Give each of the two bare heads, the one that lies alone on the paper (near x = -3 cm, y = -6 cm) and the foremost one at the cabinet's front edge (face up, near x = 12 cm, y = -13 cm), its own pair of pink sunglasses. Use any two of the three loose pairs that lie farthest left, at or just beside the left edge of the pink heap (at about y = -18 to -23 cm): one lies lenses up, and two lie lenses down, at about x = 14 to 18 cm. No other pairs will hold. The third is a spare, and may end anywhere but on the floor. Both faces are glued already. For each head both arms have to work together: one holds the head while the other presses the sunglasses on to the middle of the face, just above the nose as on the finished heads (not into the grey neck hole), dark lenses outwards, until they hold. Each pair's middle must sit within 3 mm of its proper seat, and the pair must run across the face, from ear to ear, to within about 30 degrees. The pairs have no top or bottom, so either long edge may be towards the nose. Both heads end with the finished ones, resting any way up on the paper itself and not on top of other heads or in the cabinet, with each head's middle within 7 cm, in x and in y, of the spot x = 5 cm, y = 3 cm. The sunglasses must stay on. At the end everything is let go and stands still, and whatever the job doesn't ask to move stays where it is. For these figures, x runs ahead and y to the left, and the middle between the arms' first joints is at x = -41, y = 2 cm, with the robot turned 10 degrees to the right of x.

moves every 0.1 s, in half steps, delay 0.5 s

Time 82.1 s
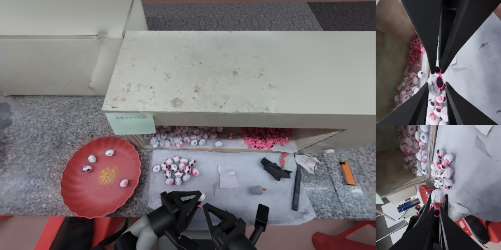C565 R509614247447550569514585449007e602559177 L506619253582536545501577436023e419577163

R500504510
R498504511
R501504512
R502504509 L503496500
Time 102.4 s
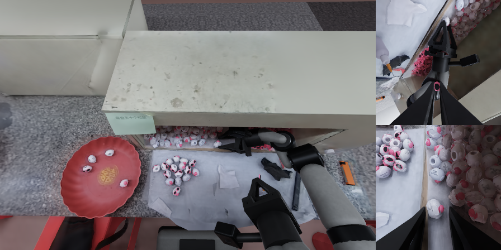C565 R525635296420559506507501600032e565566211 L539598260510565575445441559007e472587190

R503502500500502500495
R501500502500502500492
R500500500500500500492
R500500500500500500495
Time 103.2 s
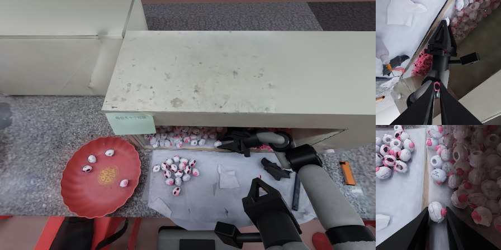C565 R524635295420559505507501600024e565566211 L539598260510565575445441559007e472587190

R523482475520492507500
R540478457533486510500
R547470442542480513500
R553462435544474512500
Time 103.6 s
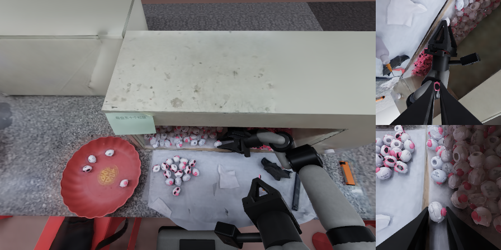C565 R524634295419559506507500600024e567567209 L539598260510565575445441559007e472587190

R555458433541472511500
R549446438544470509500 L504504499507502492500
R539438443546472508500 L506506498513502488500
R527448452540478503500 L502518499515502484500
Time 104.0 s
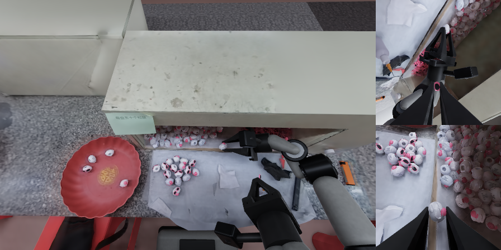C565 R528628289415551509499480598024e575572201 L539598260510565575445441559007e472587190

R520462460533482500500 L494526502515504484500
R511478469522488499500 L491524504506504488500
R508484481514494499500e520490490 L492520503496506495500
R504490489512496499500e516488495 L496510511496504498500
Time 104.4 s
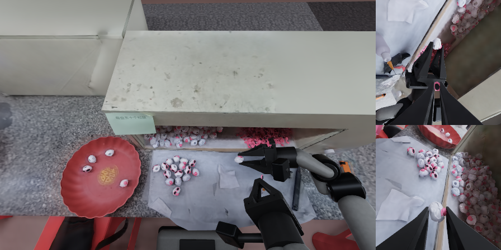C565 R537617277409540507484449585024e583575193 L541599260514563576444441559007e472588187

R503496490509496498500 L498500514500504497500
R500496497 L497500510
R500498500 L496500508
L495498506
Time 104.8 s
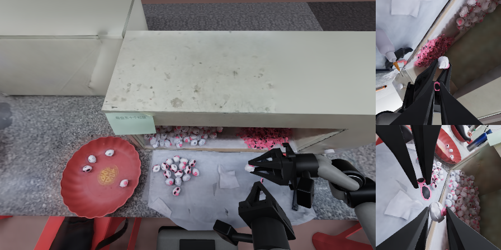C565 R540610270408538505476433570024e587575189 L541603259523557579441444558007e469593176

L495498506
L495498506
L495498506
L498498504
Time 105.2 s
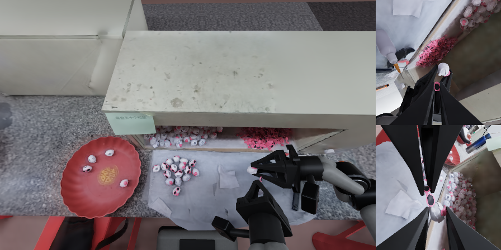C565 R540609269407537505475430567024e589574188 L541604260526558578441446560007e469593177

hold
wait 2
L499500506501498502500
L499500508502498506500
L500502510502498509500
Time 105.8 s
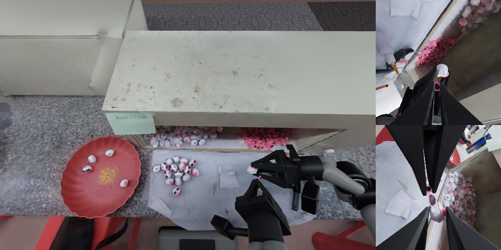C565 R540609269408538505475429566024e589573188 L541604260526557578441445560007e468593177

L503502510502498509500
L500504510
L499504508
L499506506
L499506508
L498506511
L502506509
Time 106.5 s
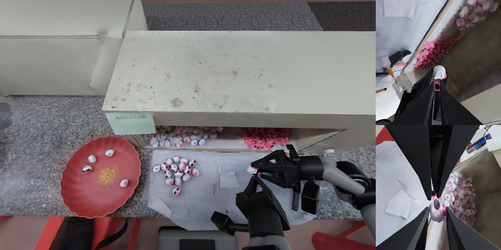C565 R540609269408538505475429566024e589573188 L541604263523558578443443559007e469592179

L502506509
L500506510
L499508508
L496508508
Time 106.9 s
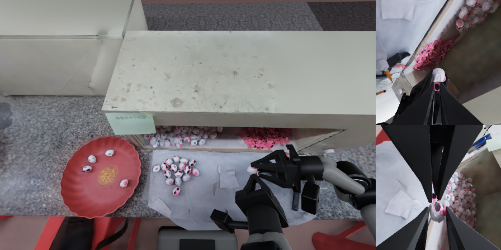C565 R540609269408538505475429566024e589573188 L541605264522558579443442559007e469592180

L494508509
L497508510
L496508511
L494508509
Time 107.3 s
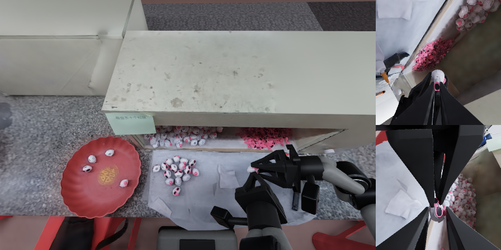C565 R541609269408538505475429566024e589573188 L541606265523557579443442559007e470592180

L494508512
L500500500500500500500
L500500500
hold
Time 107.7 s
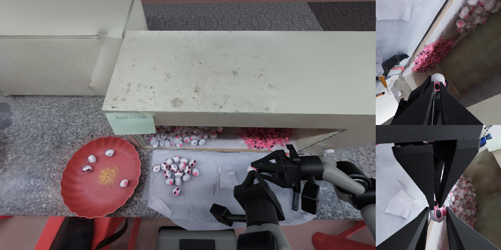C565 R541609269408538505475429566024e589573188 L541607266523558578444442559007e470592180

hold
L499500498
L498498497
L499498496500500500514
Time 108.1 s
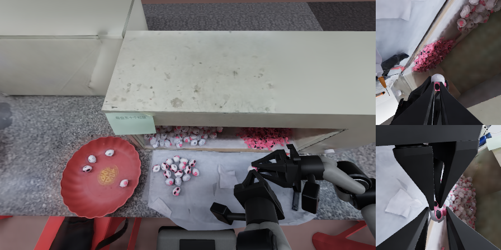C565 R541609269408538505475430566024e589573188 L541607267524558578444443559007e470592180

L498500497500500500505
hold
hold
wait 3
L500496493
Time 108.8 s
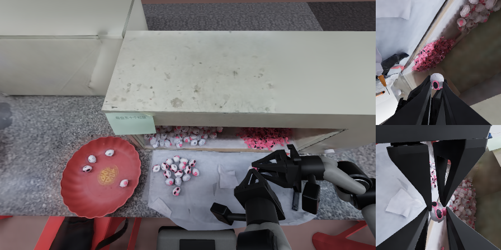C565 R541609269408538505474429566024e589573188 L541607266524557578444443559014e470592180

L502492486
L503488480
L500486480
L498478474503500500500
L498470464504502502500
R490508503488498494500 L498444451521504504500
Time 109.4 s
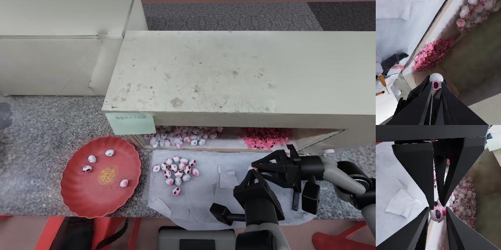C565 R541609269408538505474429566024e589573188 L541606266524557578443443559012e469592180

R478516504478496487500 L493424445535506506500
R450530503464498479500 L491428452538506507506
R431538505455502477500 L486444468534502509506
R411552492452510483500e492502503 L490460480526502508500
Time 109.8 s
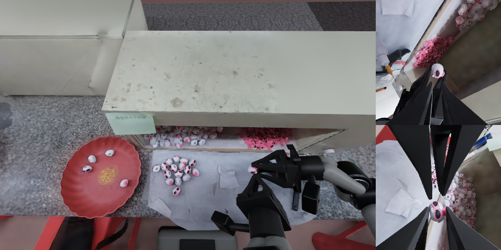C565 R541609269408538505474429566024e589573188 L541602261524556579443442559012e468592179

R405556487456520491500e485514494 L496472485518502504500
R400556478458522497500 L496480495512500503500
R404562470456524498500 L500486493508500501500e488492511
R413564465462518496500 L500490497e491494512
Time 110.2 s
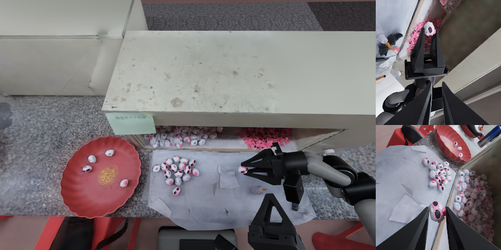C565 R533614269412547496468447578024e588572189 L541589251526539588448429547015e462592176

R425558471468512494500
R454544485478506494500
R472536493488504497500e467518503
R490526500493502498500e477514500
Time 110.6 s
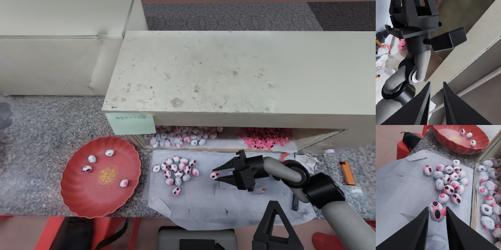C565 R515625266414551490477478595024e585575189 L540584248526530592450423539017e459591176

R496520501
R500514497497500500507
R503508500
R504504499499502498514
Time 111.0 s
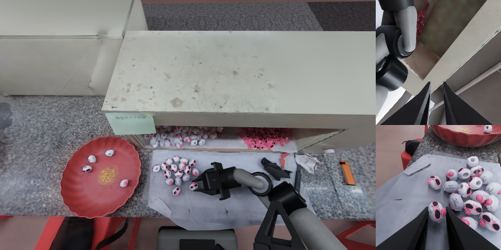C565 R501635260415551486482498598024e579579189 L540583248525528593450422537017e458590177

R506504501
R504504499
R503502500500500500496
R510486503
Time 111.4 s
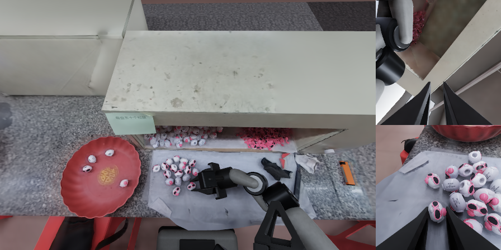C565 R500638260415551485483500599024e577580189 L540583248525528593450422537017e458590178

R515468504
R518460504
R517464502
R512478503
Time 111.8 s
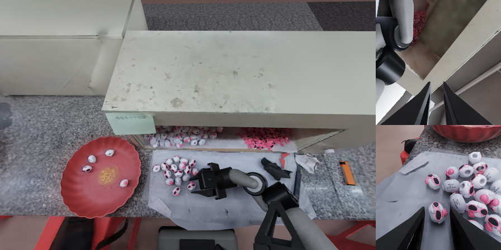C565 R499638260415551485483500599035e577580189 L540583248525528593450422537017e458590178

R507490502
R503496500
hold
hold
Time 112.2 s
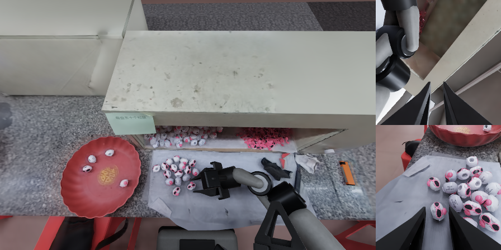C565 R501633260415551486484500599032e579580188 L540583248526528593450422537017e458590178

hold
hold
hold
hold
hold
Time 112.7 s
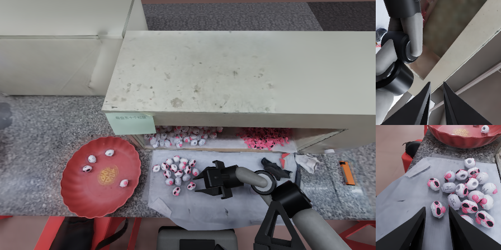C565 R502631260415551486484501599032e581579188 L540583248526528593450422537017e458590178

R496480501
R491462502
R490454503
R491460502
R493482498
R496498498
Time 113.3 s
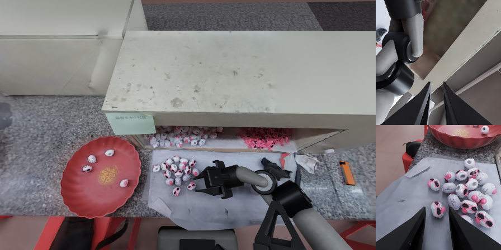C565 R503631260415551486484501599032e581578188 L540583248526528593450422537017e458590178

R498506497
R498504497
R498504497
R499506498
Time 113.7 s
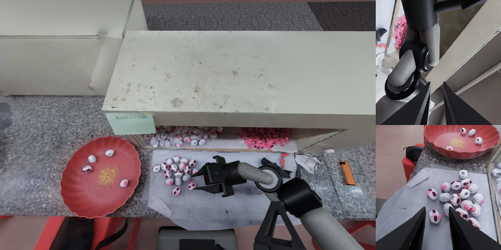C565 R501622262415551486484500599032e583577188 L540583248526528593450422537017e458590178

R499504498
hold
hold
hold
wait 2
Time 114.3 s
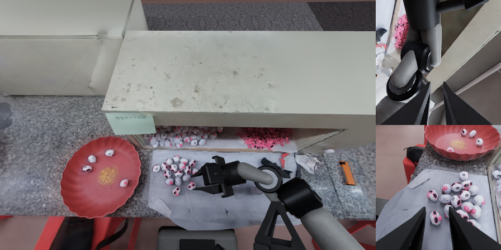C565 R501622261415551486483500599032e584576188 L540583248526528593450422537017e458590178

hold
hold
hold
hold
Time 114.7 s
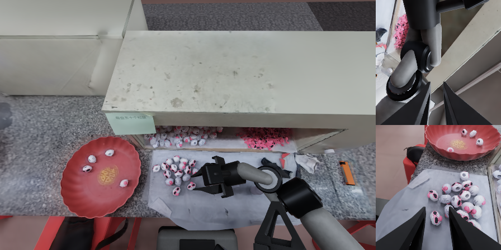C565 R501622261415551485483500599032e584576188 L540583248526528593450422537017e458590178

hold
hold
hold
hold
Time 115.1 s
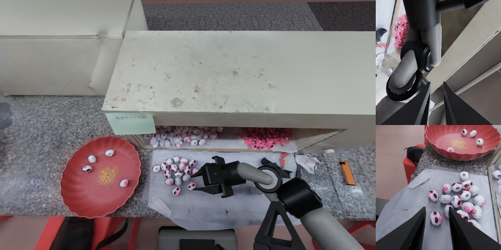C565 R501622261415551485483500599032e584576188 L540583248526528593450422537017e458590178

hold
hold
hold
hold
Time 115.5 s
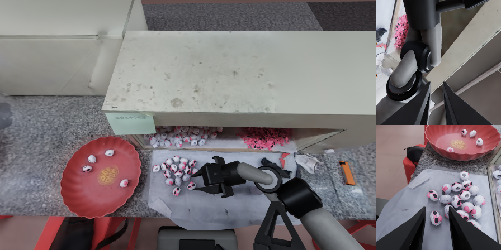C565 R501622261415551486483500599032e584576188 L540583248526528593450422537017e458590178

done
